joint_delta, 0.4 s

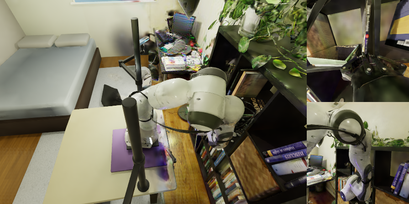R joints -57 44 41 -139 155 106 -16, 628 -40 379, 100 3 0, 3 -99 -12, 13. Camera -35 -528 1156, 8 69 -72, 99 -12 0

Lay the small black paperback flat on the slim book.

R415425570412499500442487
